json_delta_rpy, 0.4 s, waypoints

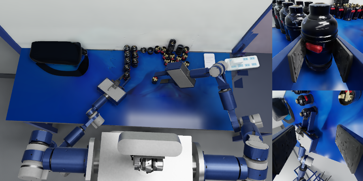R 436 -79 169, 12 73 -67, -34 -61 -72, 53. L 483 104 34, 78 -58 -25, -59 -80 2, 35. Camera 1 37 1297, 30 0 -95, 5 -100 1

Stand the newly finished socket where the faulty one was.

{"right": {"position": {"x": -0.2, "y": 0.0, "z": -0.1}, "grip": 0.63}, "left": {"position": {"x": 0.1, "y": -0.1, "z": -8.9}, "rotation": {"roll": 0.3, "pitch": -0.1, "yaw": 0.0}, "grip": 0.00}}
